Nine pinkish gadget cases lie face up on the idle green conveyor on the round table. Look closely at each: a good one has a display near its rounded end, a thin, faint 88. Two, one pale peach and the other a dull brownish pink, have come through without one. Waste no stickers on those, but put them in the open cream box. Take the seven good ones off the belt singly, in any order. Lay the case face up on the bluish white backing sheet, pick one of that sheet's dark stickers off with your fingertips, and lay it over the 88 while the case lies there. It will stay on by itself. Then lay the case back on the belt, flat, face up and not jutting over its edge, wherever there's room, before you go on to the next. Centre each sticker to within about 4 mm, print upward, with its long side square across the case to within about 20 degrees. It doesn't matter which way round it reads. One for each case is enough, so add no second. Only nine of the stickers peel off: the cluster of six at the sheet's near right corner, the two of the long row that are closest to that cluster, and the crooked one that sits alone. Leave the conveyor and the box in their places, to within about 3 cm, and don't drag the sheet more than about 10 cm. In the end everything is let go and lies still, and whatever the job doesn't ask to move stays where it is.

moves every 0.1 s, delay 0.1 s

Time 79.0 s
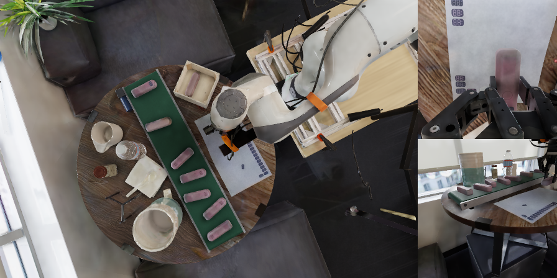C585 R505727281498600498416497446030e609630334

R434477523503453497490
R423491523504447497490
R416501522505444497490
R413505521505442496490
R411505521505441497490
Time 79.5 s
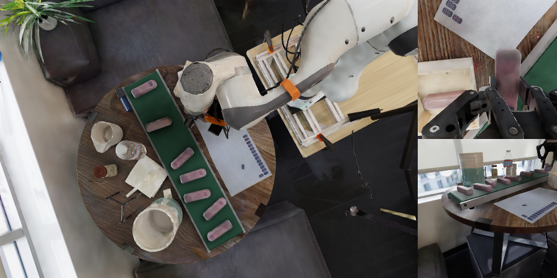C585 R482718290497600497461496408030e596629332

R410504520505440497490
R417503518504445497490
R423502515503449496490
R440506509501461495490
R454509505500470495490
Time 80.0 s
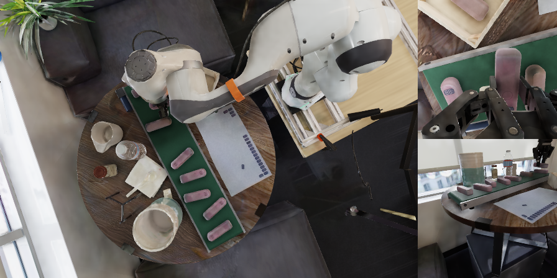C585 R453718300497600501528502404030e573633324

R471520500500481496490
R483530497499489496490
R492531495499494497490
R493529495498497498490
R493521496498498499490
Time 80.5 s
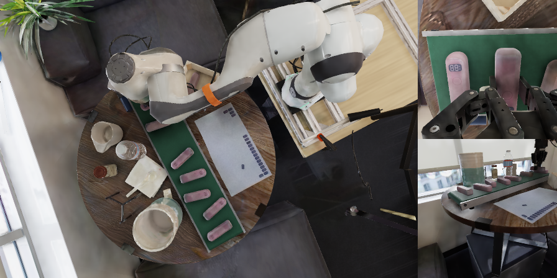C585 R445726301500600502546502411030e563638320

R495515496497498499490
R496509496497498500490
R496507497497498500490
R496506497497498500490
R497506497498498500490
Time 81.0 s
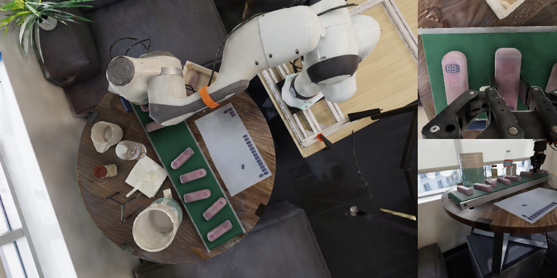C585 R444729301500600502547502412030e561639320

R497506497
R498505497
R499503497
R499501498
hold
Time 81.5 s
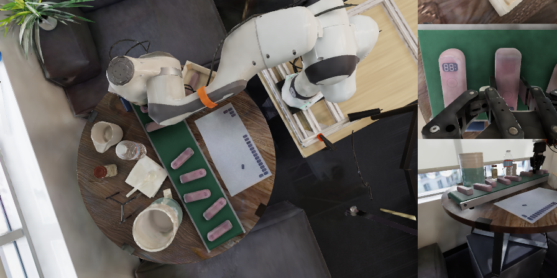C585 R444730300500600501548500412030e560639320

hold
hold
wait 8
R501500500500500500515
R501500500500500500515
R501500500500500500515
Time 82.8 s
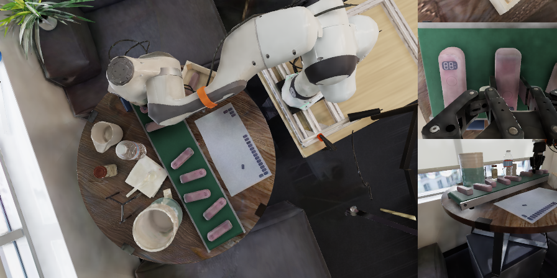C585 R443730300500600500548500412032e560639320

R501500500500500500509
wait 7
R501495500
R501491500
R501480501
R501471501
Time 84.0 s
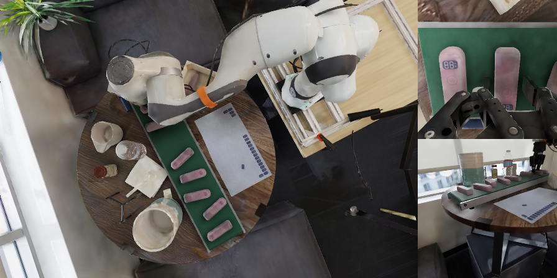C585 R443729300499600500548501412045e560639320

R504471496500501498500
R506474492500503498500
R509484479501506498500
R513493468501510498500
R516498459501512497500
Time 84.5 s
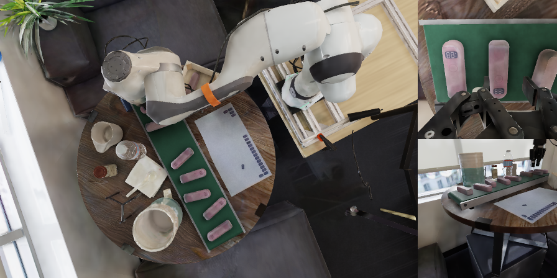C585 R443720297498600499546500411045e562638320

R517500455501512497500
R515500465502511498500
R511500476502509498500
R507500490502506498500
R505500499502505498500
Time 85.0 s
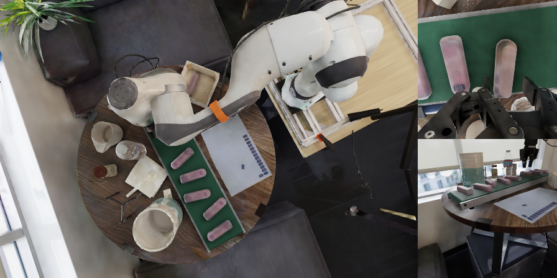C585 R448720282499600498537499407045e563638317

R503500503502504498500
R503500504502503498500
R503500504502503498500
R503500504502502498500
R502500503502502499500
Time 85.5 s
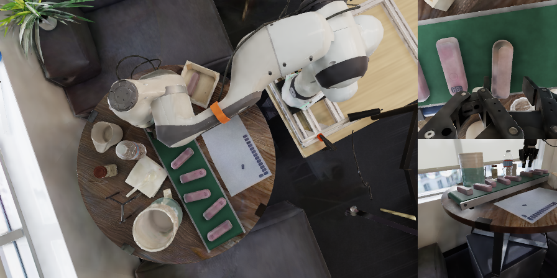C585 R448720281500600498535499406045e563638317

R501499503
R500499502
hold
hold
hold
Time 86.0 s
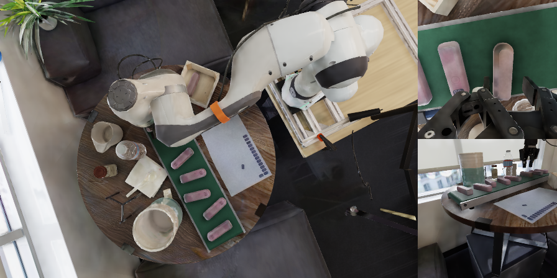C585 R449720282500600499533499406044e563638317

hold
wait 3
R500504500
R500507499
R500519499
R500530499
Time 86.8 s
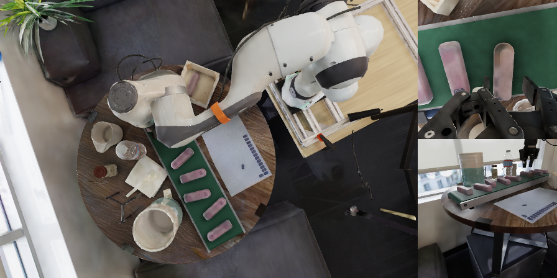C585 R449720282500600500533500406044e563638317

R500533499
R498531499
R497521498
R497511498
R497505498
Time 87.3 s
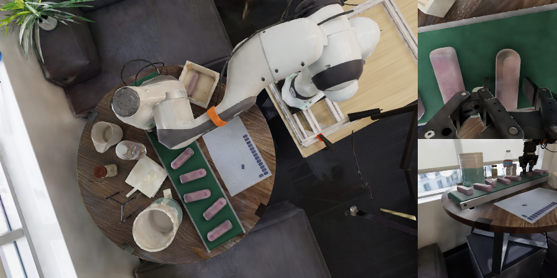C585 R450729282503600501533500406044e562639316

R497503498
R498503498
R498503498
R499503498
R501502499
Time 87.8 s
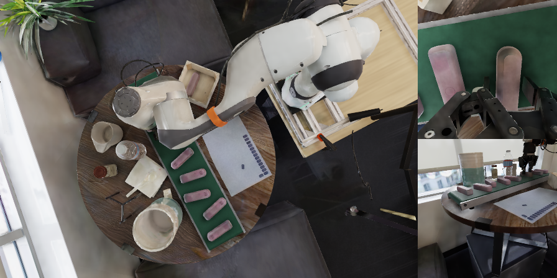C585 R449730282501600501533501406044e561639316

R502500499
R503498499
R502497499
R502498499
hold
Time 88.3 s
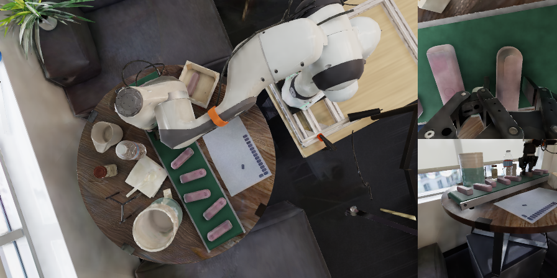C585 R449731282500600500533500406044e562639316

hold
hold
hold
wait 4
R499500500500500500460
R499500500500500500460
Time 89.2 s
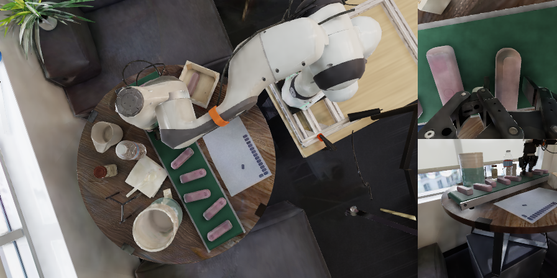C585 R449730282500600500533500406044e562639316

R499500500500500500460
R499500500500500500467
R499500500500500500472
R499500500500500500472
R499500500500500500472
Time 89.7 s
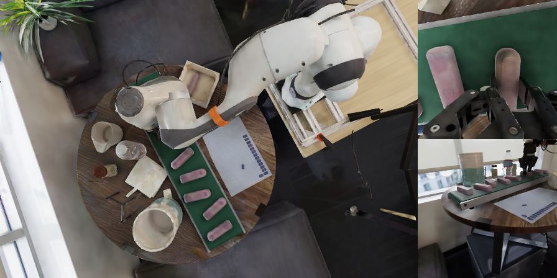C585 R449730282500600500533500406028e562638316

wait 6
R499495500
R499489500
R500476500
R502465501
R512465510500495498490
R522468518501490498490
R537479532501481498490
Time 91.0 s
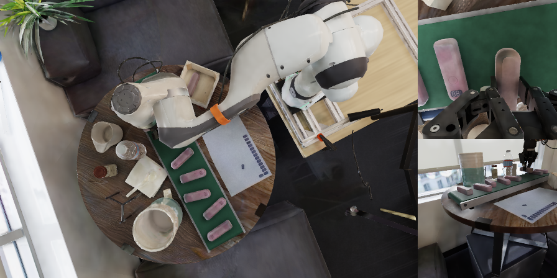C585 R448723282498600499535500406028e564637317

R550488544502474498490
R564495555502468498490
R572498562502464498490
R576498565502462499490
R577499565502461501490
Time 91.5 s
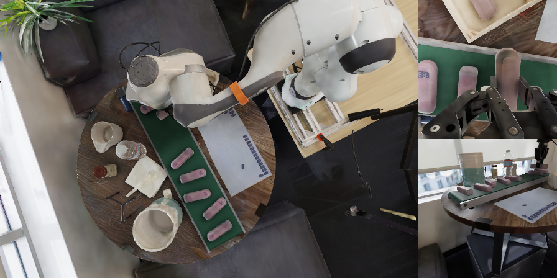C585 R460719294501600499561498421028e576632324

R571500559502465502490
R564501552501468502490
R549504538501475502490
R536508528501481502490
R521508517501488502490
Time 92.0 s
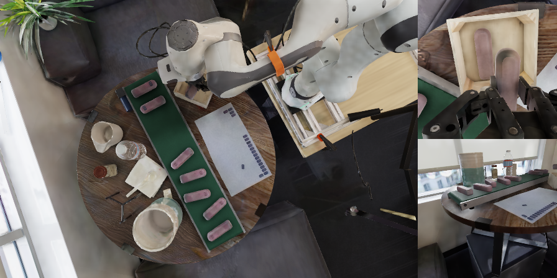C585 R484718315502600499589498454028e598629335

R512506510501493502490
R505504508502496502490
R503502507502497502490
R502500507502498502490
R502499507502498502490
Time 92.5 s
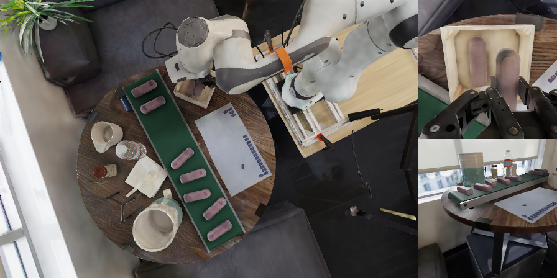C585 R487720317502600499592498460028e603629337

R502499506
R502499504
hold
hold
R500500498
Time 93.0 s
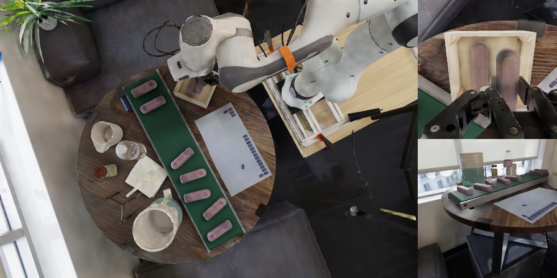C585 R488720319500600500592500461028e605630338

R499501498
hold
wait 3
R498504501
R498507501
R498519501
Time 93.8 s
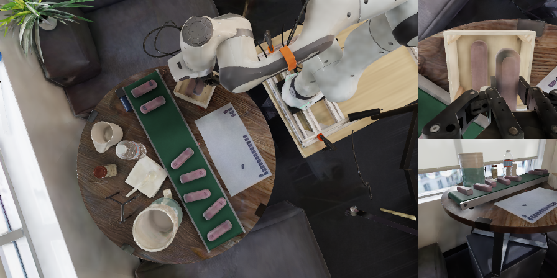C585 R488720318500600500592500462028e605630339

R499529501
R499539501
R499543501
R499536501
R499528500
